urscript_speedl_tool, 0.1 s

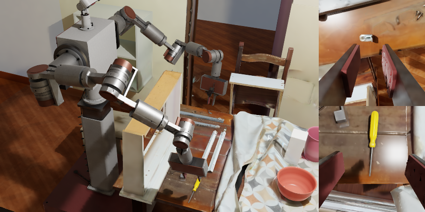R 145 1165 1154, 22 92 32, 92 -9 -37, 60. L 310 1230 1837, -9 99 -15, -85 1 53, 23. Camera 1296, 0 56 83, 100 0 0

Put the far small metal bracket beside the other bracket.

speedl(in_tool([0.000, 0.000, 0.000, 0.00, 0.00, 0.00]), a=5) # right
rq_move(75) # right
speedl(in_tool([-0.009, 0.005, 0.003, 0.00, 0.00, 0.00]), a=5) # left
rq_move(187) # left
